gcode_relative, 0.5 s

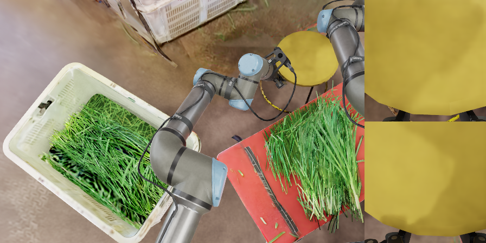R 820 -557 250, -10 25 -96, 93 37 0, 62. L 730 -326 246, 20 -51 -84, -93 -38 1, 62. Camera 147 -21 1496, 33 9 -94, -10 -99 -13

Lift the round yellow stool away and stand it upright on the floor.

T1 G91 G1 X0.3 Y-3.2 Z-19.6 A0.0 B0.0 C0.0 S61.6
T2 G91 G1 X-0.3 Y2.4 Z-19.6 A0.0 B0.0 C0.0 S61.6
